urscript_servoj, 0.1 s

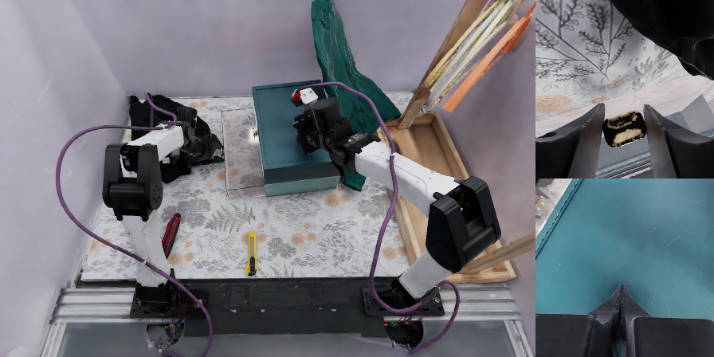R joints 32 95 73 -9 0 0, 412 -52 183, 73 44 -52, 53 -85 2, 0. L joints -4 121 85 -34 12 -100, 469 204 32, 32 -24 -92, 95 11 30, 38. Camera -129 21 853, 52 2 -85, -1 -100 -3
servoj([0.5533, 1.6639, 1.2680, -0.1548, 0.0061, -0.0048]) # right
rq_move(255) # right
servoj([-0.0709, 2.1089, 1.4756, -0.5898, 0.2138, -1.7445]) # left
rq_move(141) # left

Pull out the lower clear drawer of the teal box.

servoj([0.5552, 1.6833, 1.2558, -0.2241, -0.0041, 0.0002]) # right
servoj([-0.0257, 2.0574, 1.4243, -0.5572, 0.2122, -1.6946]) # left
rq_move(255) # left
